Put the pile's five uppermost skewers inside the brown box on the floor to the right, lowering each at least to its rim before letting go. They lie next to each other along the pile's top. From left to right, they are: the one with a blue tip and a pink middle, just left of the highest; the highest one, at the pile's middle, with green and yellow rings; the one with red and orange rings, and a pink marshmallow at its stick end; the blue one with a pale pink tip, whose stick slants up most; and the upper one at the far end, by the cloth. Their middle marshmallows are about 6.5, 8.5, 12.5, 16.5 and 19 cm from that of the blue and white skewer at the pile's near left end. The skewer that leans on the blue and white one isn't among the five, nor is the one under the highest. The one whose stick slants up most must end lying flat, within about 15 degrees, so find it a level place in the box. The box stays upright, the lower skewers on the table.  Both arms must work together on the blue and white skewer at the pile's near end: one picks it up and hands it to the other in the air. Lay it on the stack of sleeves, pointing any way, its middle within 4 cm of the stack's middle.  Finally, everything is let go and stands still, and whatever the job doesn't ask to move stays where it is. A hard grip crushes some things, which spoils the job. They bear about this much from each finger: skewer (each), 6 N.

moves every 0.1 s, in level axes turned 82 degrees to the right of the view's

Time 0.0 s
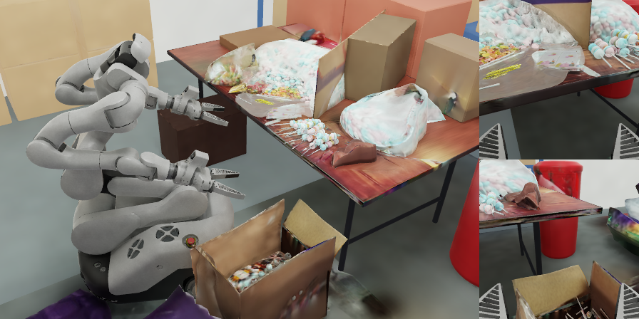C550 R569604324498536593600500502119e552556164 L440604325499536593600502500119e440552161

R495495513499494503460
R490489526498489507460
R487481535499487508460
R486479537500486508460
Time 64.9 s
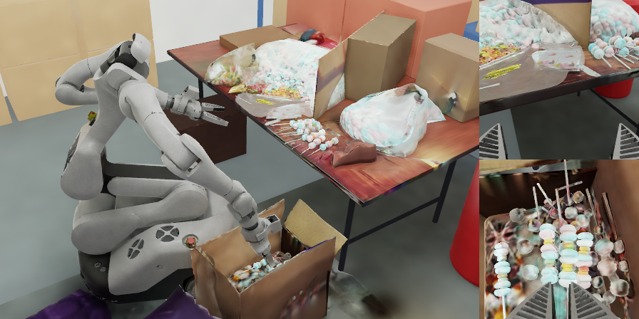C550 R598673348490594531595500531016e630533268 L440604325499536593600502500119e440552161

R467449527496507501500
R463453527497505500500
R462455527498504500500
R463455526499502500500
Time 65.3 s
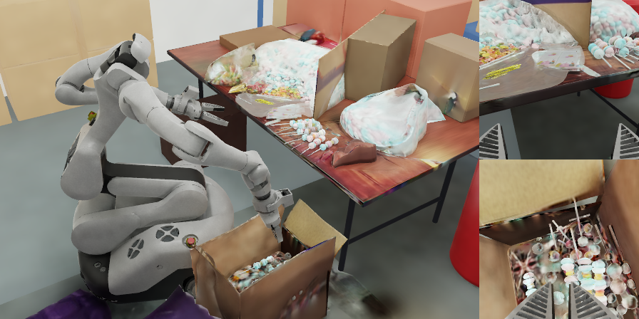C550 R585655358492596528597502523016e628527277 L440604325499536593600502500119e440552161

R464455525500502500500
R465453524502501501500
R466452522503501501500e494491512
R467450521504500501500e496493507
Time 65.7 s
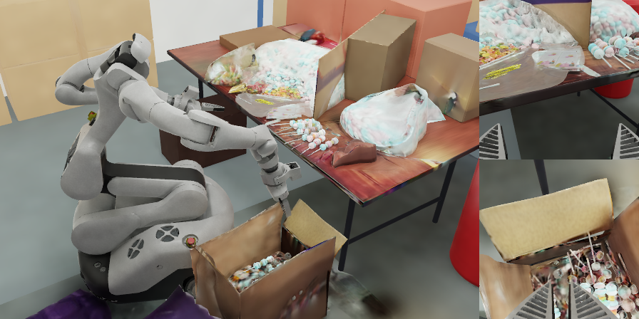C550 R571636368491595531598503520016e624521283 L440604325499536593600502500119e440552161

R469454517505500502500
R470454515506499502500
R469449519508499503500
R467448520509499503500
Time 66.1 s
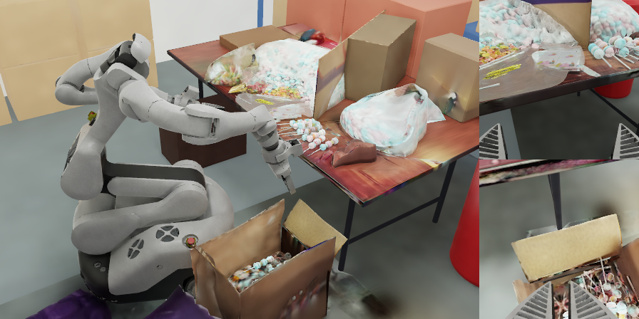C550 R560618374488592538598504521016e623517285 L440604325499536593600502500119e440552161

R466449519508499503500
R461452517507499502500
R458454515507499502500e489490515
R458463511505499502500e487491516
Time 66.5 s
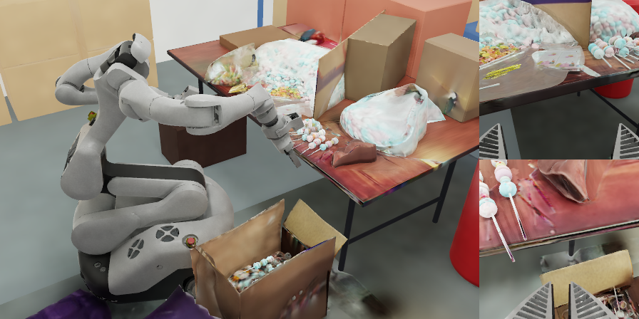C550 R545599381485587547597505522016e620511289 L440604325499536593600502500119e440552161

R461475506503500502500
R463481505
R464482504
R465483504502500501500
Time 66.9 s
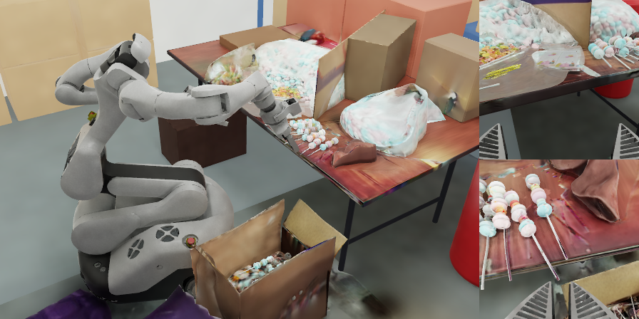C550 R531592382484586548597506522016e613507296 L440604325499536593600502500119e440552161

R464484505
R463487502e475481516
R463490502500501501500e473479516
R463489503
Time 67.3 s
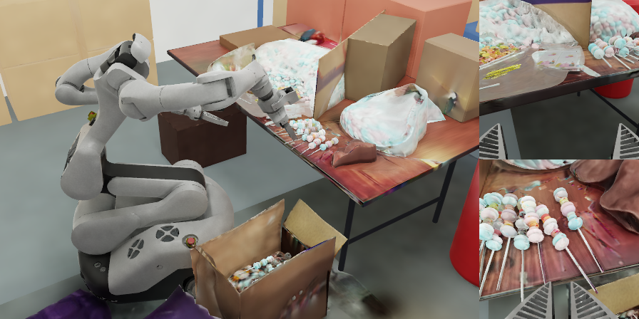C550 R517588383483586549597507521016e604501302 L440604325499536593600502500119e440552161

R463490502
R462490501499500500500
R462493499
R462495499499500501500e468489512
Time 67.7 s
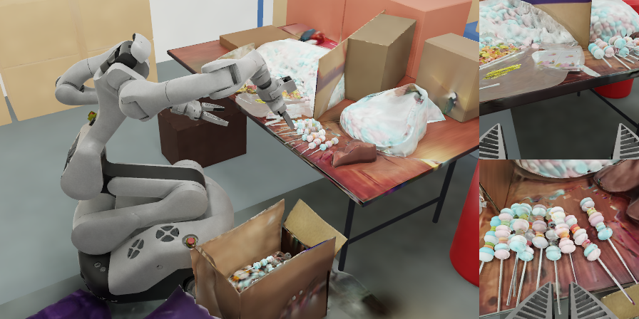C550 R503584383483586548598508521016e593498307 L440604325499536593600502500119e440552161

R462496499e468490510
R477495501
R479498503
R478501504500501500500
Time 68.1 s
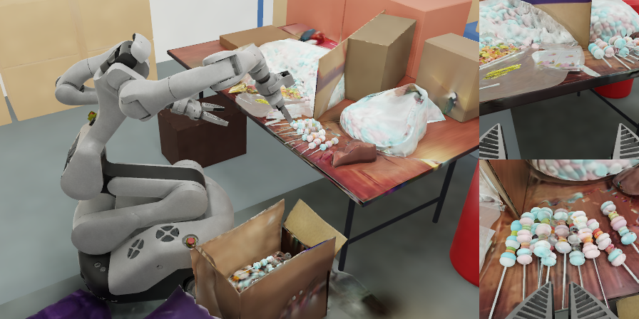C550 R493583384483586548598508521016e585495310 L440604325499536593600502500119e440552161

R476503503
R485504500
R492507502
R495510504
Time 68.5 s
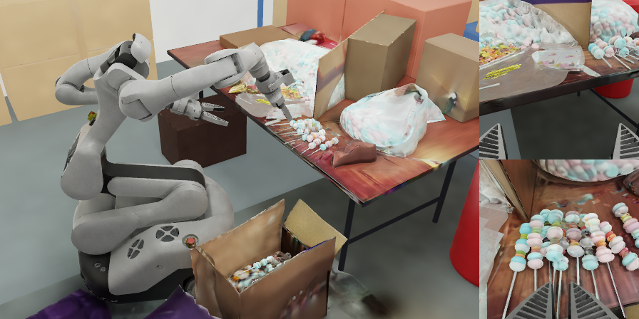C550 R489584385483586548598508520016e580496312 L440604325499536593600502500119e440552161

R495511504
R497510504
R498509504
R499508503e496500501
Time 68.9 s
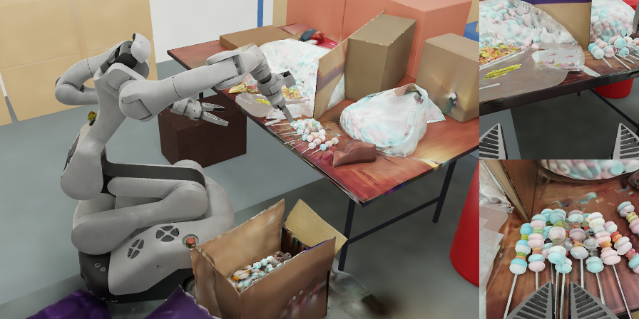C550 R487587387483586548598508520016e578498313 L440604325499536593600502500119e440552161

R499508503e497500501
R498504503
R497504503
R499504502
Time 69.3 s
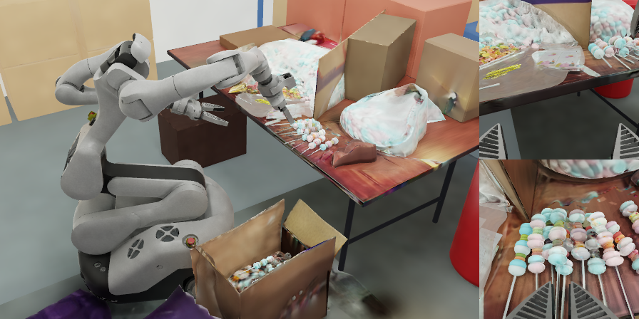C550 R487589388483586548598508520016e577498313 L440604325499536593600502500119e440552161

R500504501
R500503501
R500503500
R500502500
R500502500
R500502500
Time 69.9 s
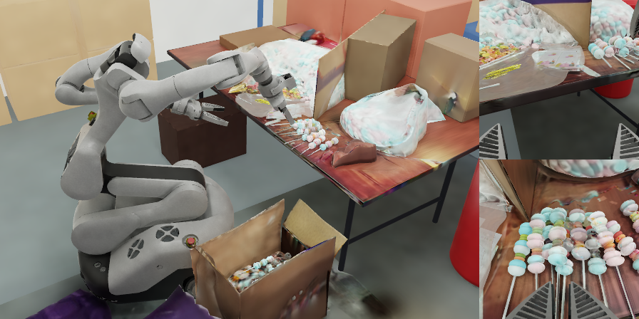C550 R487589388483586548598508520016e576499314 L440604325499536593600502500119e440552161

hold
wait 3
R496511505500501500500
R492522511500502501500
R493522510
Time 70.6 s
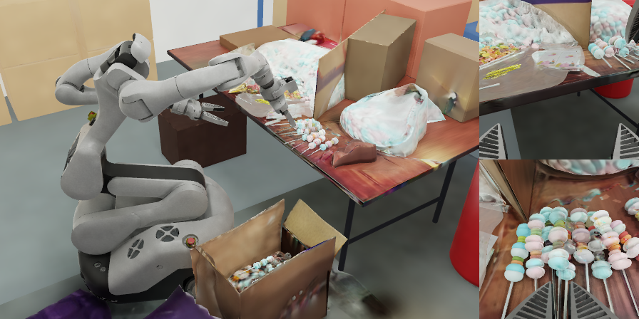C550 R485594391483586548598509519016e574502315 L440604325499536593600502500119e440552161

R495516507
R497510505
R498508504
R499506503
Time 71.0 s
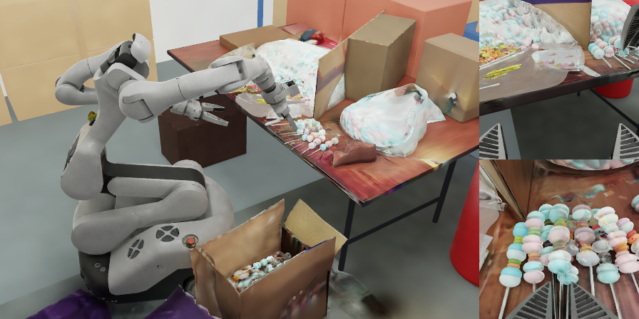C550 R484598393483586548598509518016e572505316 L440604325499536593600502500119e440552161

R499504502
R500502501499500500489
R500501500499500500489
hold
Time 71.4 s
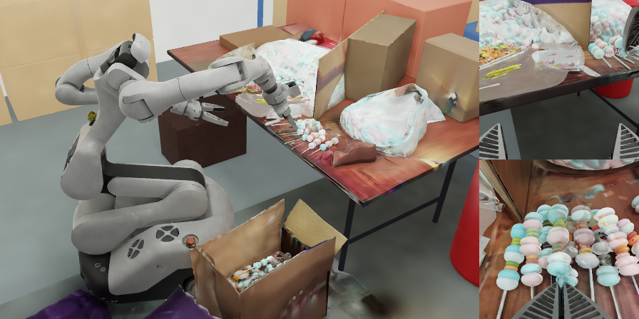C550 R484599394483586548598509518002e572506316 L440604325499536593600502500119e440552161

R499501498
R499500498
hold
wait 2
R499494499
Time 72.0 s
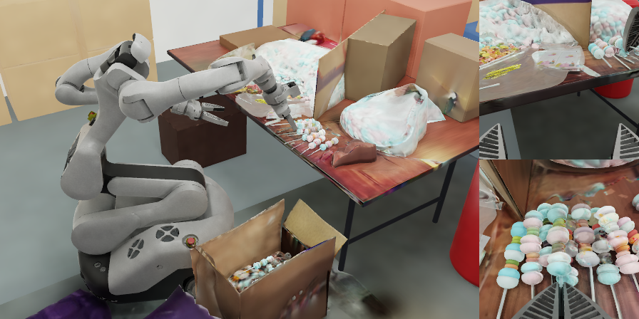C550 R484599393483586547598509518002e572505316 L440604325499536593600502500119e440552161

R500488498
R500476498
R501468497e505490497
R501465497e505489497
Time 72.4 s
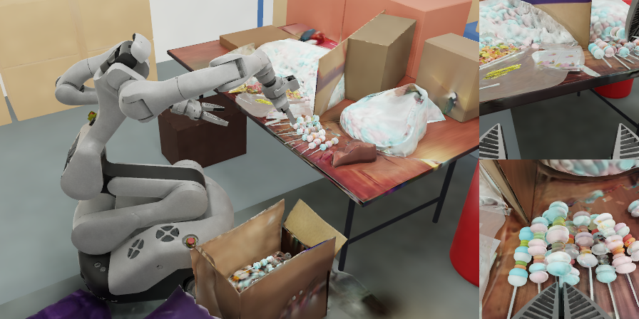C550 R484591391483587547598510518002e573503315 L440604325499536593600502500119e440552161

R502467496
R501478499
R500489501
R500496501
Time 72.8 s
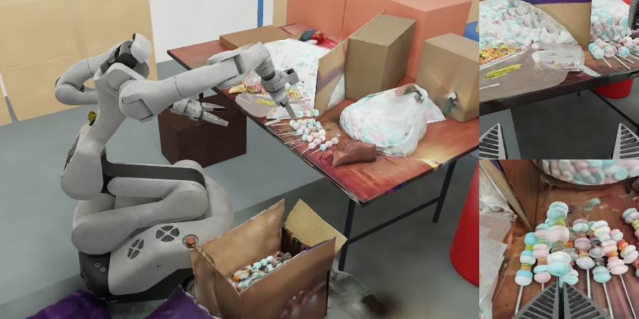C550 R484585390483587547598509518002e574500314 L440604325499536593600502500119e440552161

R500496501
R500496501
R500497500
hold
hold
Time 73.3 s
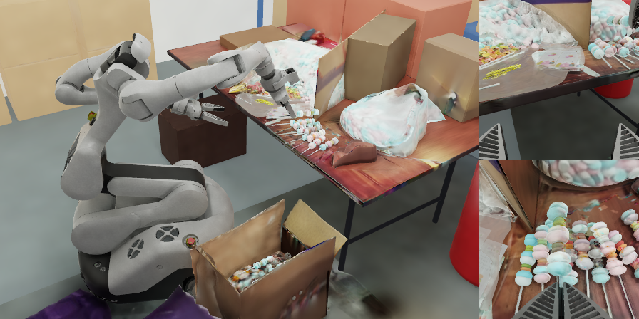C550 R484585390483586547598509518002e575500314 L440604325499536593600502500119e440552161

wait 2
R514500497501500499500
R528500495
R538500496501500498500
R538499496
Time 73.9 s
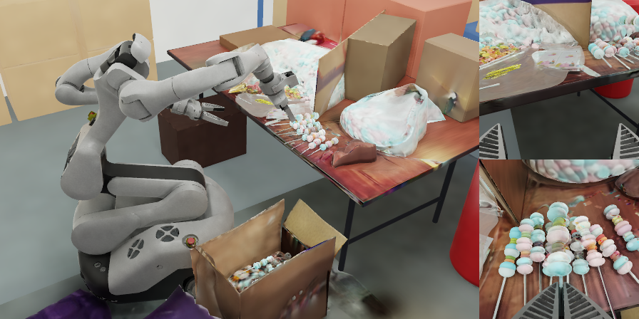C550 R494584388484586548598508518002e583498312 L440604325499536593600502500119e440552161

R537499495501499499500
R538500494
R538500494500499498500
R538500494
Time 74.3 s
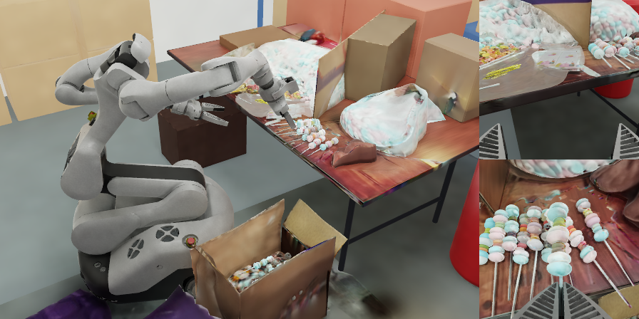C550 R508584385485587548598506520002e594496306 L440604325499536593600502500119e440552161

R537500494
R537501494501499499500e527493481
R537500494e525492480
R536497494501499498500
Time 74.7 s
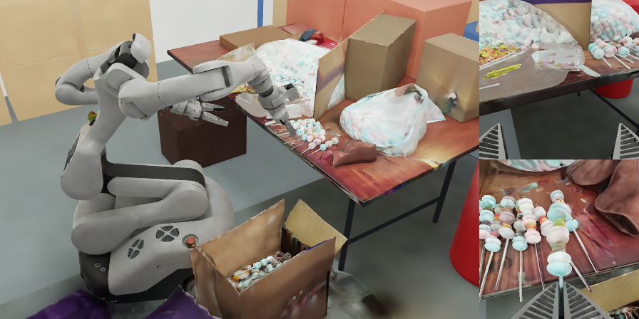C550 R522584382486587548598505521002e605495299 L440604325499536593600502500119e440552161

R536498494
R537501493
R537503493500499499500
R536504492
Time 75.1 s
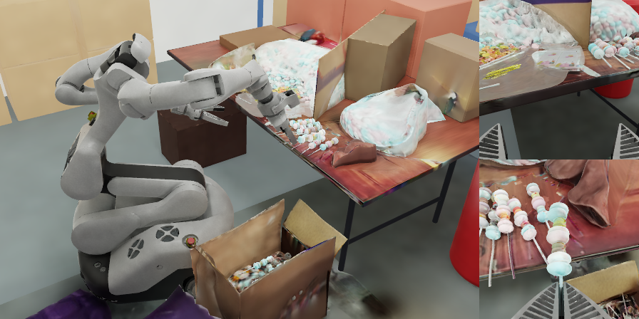C550 R534585380486587548598503522002e613496292 L440604325499536593600502500119e440552161

R535507492499499499500
R535510492e518506480
R534514492499500498500
R532514492
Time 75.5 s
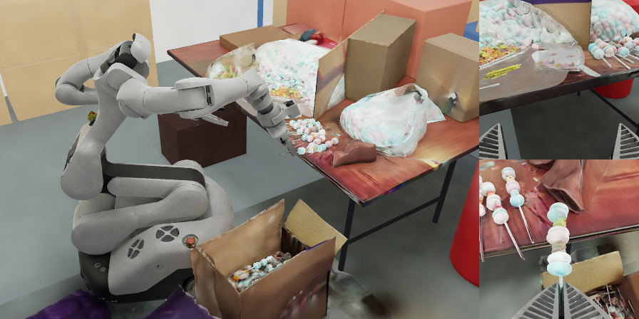C550 R549589376488587547598502522002e621500284 L440604325499536593600502500119e440552161

R530519492498499499500
R528523491497500499500
R527526492497501499500
R524530492496500499500
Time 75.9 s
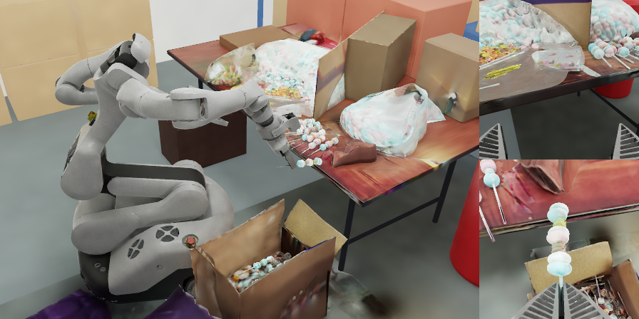C550 R559597374489589545597501522002e625505279 L440604325499536593600502500119e440552161

R521535491496500499500
R519537492496501499500e505519497
R515539491495501500500
R513539492495501500500
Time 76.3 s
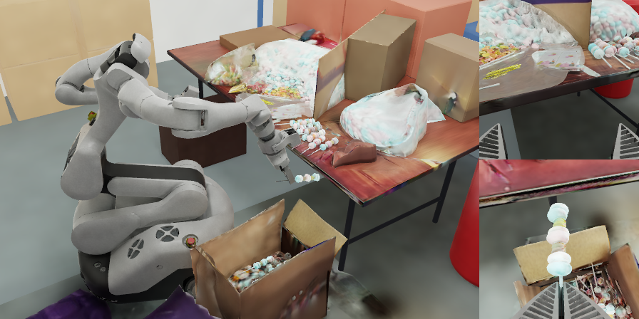C550 R565609371489591540598502522002e626510278 L440604325499536593600502500119e440552161

R513539492495501499500
R513540492495501499500
R514540492496500499500
R515540491496500499500e501518500
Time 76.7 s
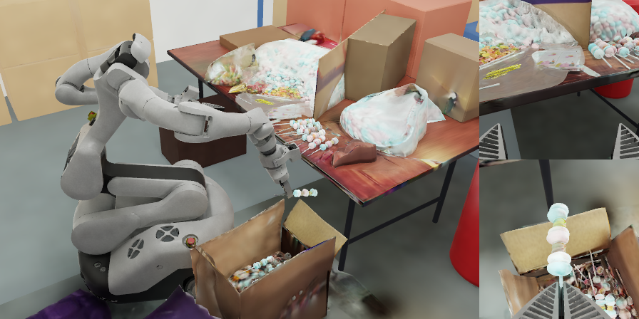C550 R569622369490593536598502521002e626515279 L440604325499536593600502500119e440552161

R516539489497500499500e502519498
R516539488497500499500
R517537487497499500500
R519536488497498500500
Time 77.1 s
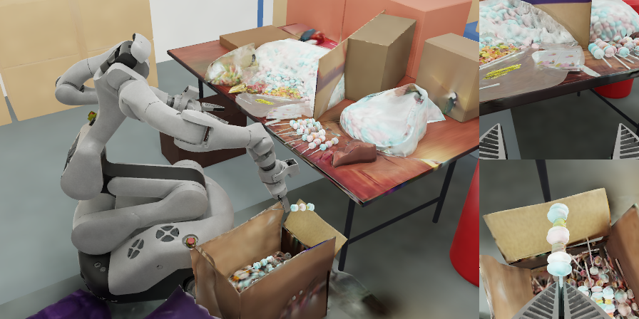C550 R575635366490594533597503523002e627520278 L440604325499536593600502500119e440552161

R521536486
R521535485499498499500
R522533484500497499500
R523531484500497500500
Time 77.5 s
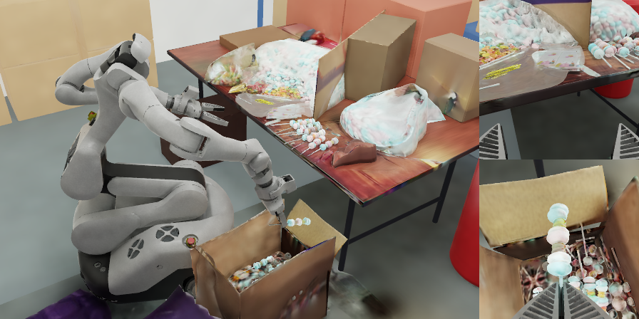C550 R581646362489594533596502526002e629524275 L440604325499536593600502500119e440552161

R525530483500496500500
R526529483501496500500
R525529482501496500500
R524529482501496500500
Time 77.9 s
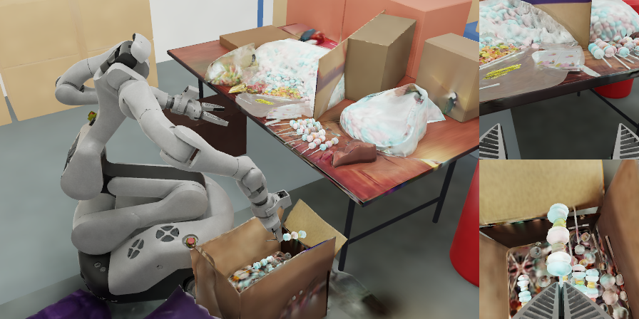C550 R591657357486593534594501533002e631529267 L440604325499536593600502500119e440552161

R522531482501496500500
R521532481500497500500
R513522486
R510521487500498499500
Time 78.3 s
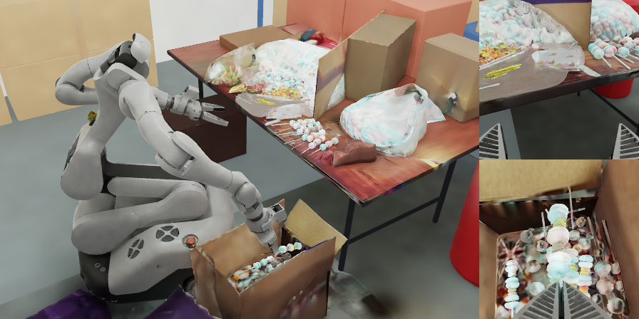C550 R597665353485592535593501537002e632532263 L440604325499536593600502500119e440552161

R508523487501497499500
R509525484e500500503
R506516488499498500500e499497505
R504509496
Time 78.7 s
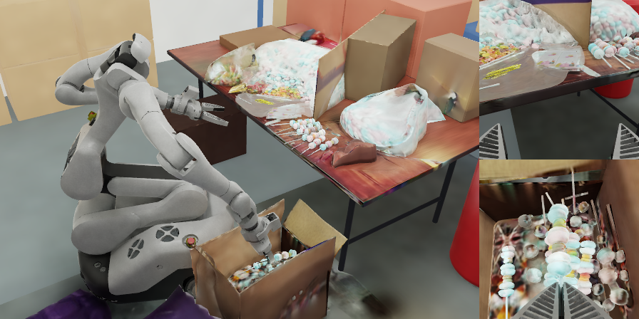C550 R599672348484592535592501539002e632532263 L440604325499536593600502500119e440552161

R504509498
R505514491500498499500
R504513491
R504511491
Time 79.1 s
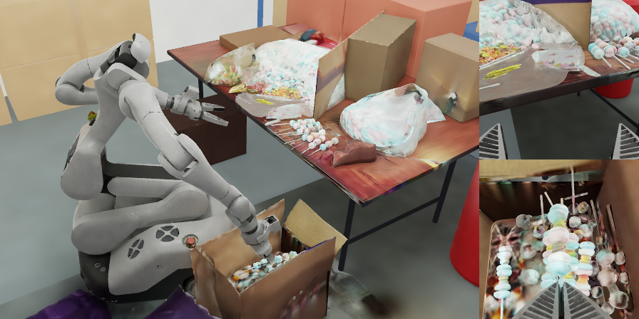C550 R599675348484592536592500540002e632533264 L440604325499536593600502500119e440552161

R504510492
R503509492
R503509493
R503509493500498500500
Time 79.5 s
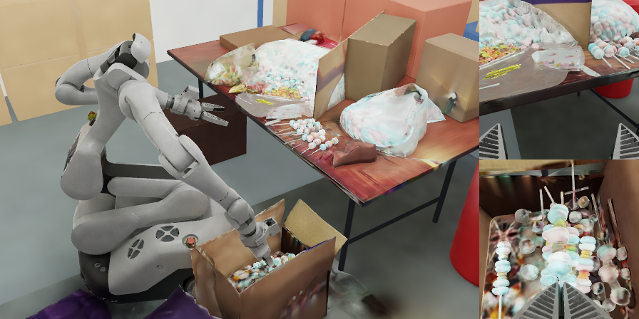C550 R600677347483592536591500541002e631534264 L440604325499536593600502500119e440552161

R503507494
R503505495499499499516
R503504495499499499516
R503504494499500499509
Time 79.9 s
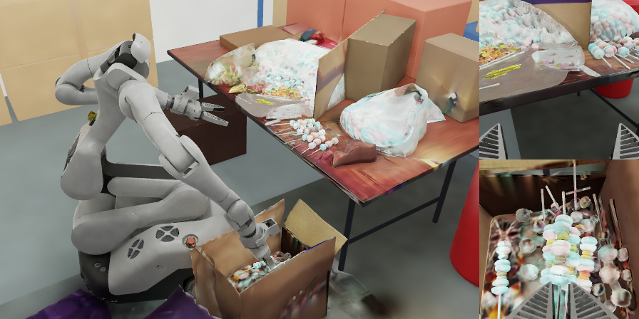C550 R600678347483592536591500542016e631534264 L440604325499536593600502500119e440552161

R503504495
R502504494
R501503495
R501502497
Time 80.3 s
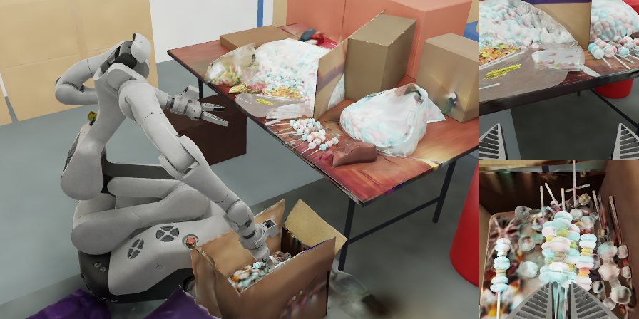C550 R600678346484592536591500541016e631534264 L440604325499536593600502500119e440552161

R501502498
R501501498
hold
hold
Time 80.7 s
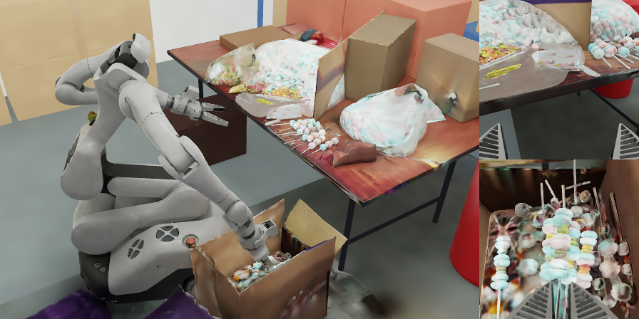C550 R601679346484592536591500541016e631534264 L440604325499536593600502500119e440552161

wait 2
R496485504497504500500
R491471506495508499500
R487462511495510500500
R481464518497508500500
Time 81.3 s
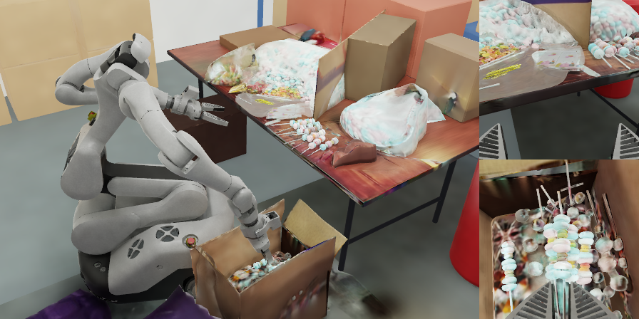C550 R598670346489595530595501531016e631530265 L440604325499536593600502500119e440552161

R478468521498505500500
R474471521498503500500
R482480515
R482481515500501500500 Le494499500
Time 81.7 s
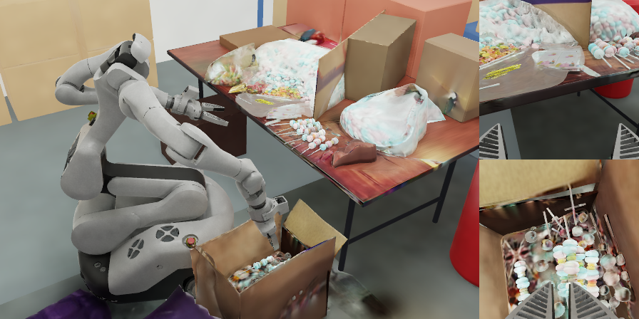C550 R592661352490595528596502527016e630527271 L440604325499536593600502500119e440552161

R478477516499503501500 Le493499500
R473472521499503501500
R482481514
R483481514
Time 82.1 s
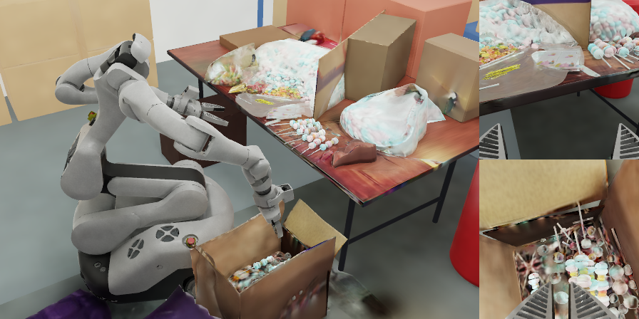C550 R584654357491596527597502524016e628524277 L440604325499535593600502500119e439552161

R479476516500502500500
R475470520
R483479513501501500500
R484479512502501501500 L500497505500502497460
